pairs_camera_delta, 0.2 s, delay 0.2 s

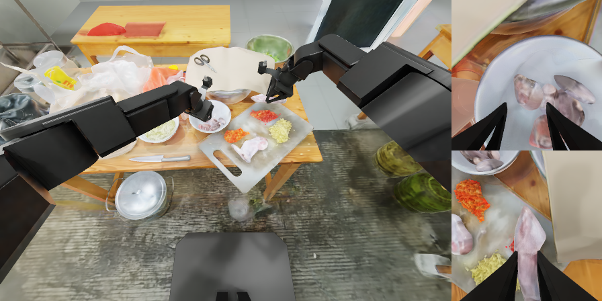R 159 -194 634, -41 39 83, 19 -85 49, 22. L -85 -139 664, 21 17 96, 86 43 -26, 50. Base. Camera 557, 0 -50 -87

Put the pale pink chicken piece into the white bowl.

R: position x=-41 y=+14 z=-8 rotation rx=+0.2 ry=+0.8 rz=+0.7 grip=-10 | L: position x=-8 y=-13 z=-38 rotation rx=+0.3 ry=+0.0 rz=-0.3 grip=+2 | base forward=+0 left=+0 turn_left=+0.0
